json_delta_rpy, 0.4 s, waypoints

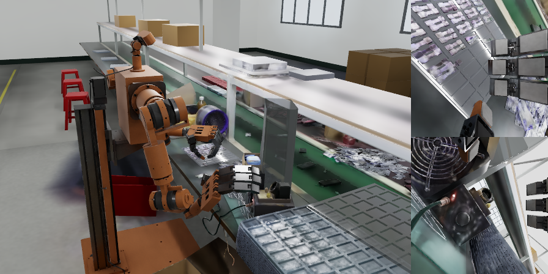R 328 -435 143, 94 -1 -33, 0 100 -2, 114, tips -129 -30 147, -226 -162 111, -204 -195 107, -177 -221 95. L 387 120 41, -3 9 -100, 98 21 -1, 28, tips -132 65 124, -123 95 120, -99 122 121, -77 148 111. Camera -330 -1656 860, 35 87 -34, 93 -37 0

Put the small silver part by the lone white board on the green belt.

{"right": {"position": {"x": 0.0, "y": -0.1, "z": 0.1}, "thumb": {"thumb_x": -0.2, "thumb_y": 0.0, "thumb_z": 0.0}, "index": {"index_x": 0.9, "index_y": 0.5, "index_z": 0.7}, "middle": {"middle_x": 0.5, "middle_y": 0.3, "middle_z": 0.5}, "ring": {"ring_x": 0.4, "ring_y": 0.3, "ring_z": 0.4}}, "left": {"position": {"x": -14.4, "y": -3.4, "z": -18.3}, "rotation": {"roll": 0.3, "pitch": -0.1, "yaw": 0.2}, "grip": 0.22, "thumb": {"thumb_x": -0.2, "thumb_y": 0.0, "thumb_z": -0.1}, "index": {"index_x": 0.0, "index_y": 0.0, "index_z": 0.1}, "middle": {"middle_x": 0.7, "middle_y": -0.8, "middle_z": -0.6}, "ring": {"ring_x": -0.3, "ring_y": 0.3, "ring_z": 0.1}}}
